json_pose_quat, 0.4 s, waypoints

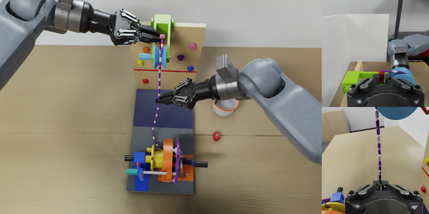R 524 11 207, 4 87 -50, 98 -12 -13, 4. L 607 5 387, -3 -94 -34, -100 3 0, 13. Camera 152 1 913, 45 0 -90, 0 -100 0
{"right": {"position": [0.524, 0.011, 0.207], "rotation": [0.373, -0.670, -0.547, -0.336], "gripper": 0.004}, "left": {"position": [0.607, 0.005, 0.387], "rotation": [0.414, 0.570, -0.587, 0.399], "gripper": 0.013}}

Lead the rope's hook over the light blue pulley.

{"right": {"position": [0.523, 0.011, 0.198], "rotation": [0.374, -0.669, -0.547, -0.336], "gripper": 0.000}, "left": {"position": [0.607, 0.005, 0.388], "rotation": [0.413, 0.571, -0.587, 0.399], "gripper": 0.000}}
